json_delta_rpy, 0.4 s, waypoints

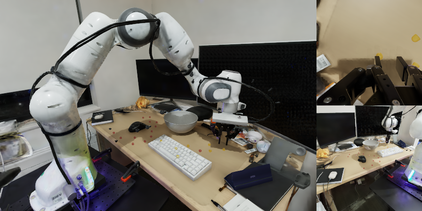R 523 -408 51, 0 2 -100, -25 97 2, 31. Camera -217 -560 503, 76 56 -34, 58 -81 -4

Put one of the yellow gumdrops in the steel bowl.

{"arm": {"position": {"x": 6.1, "y": -6.9, "z": -37.7}, "rotation": {"roll": -0.9, "pitch": -0.2, "yaw": 0.2}}}
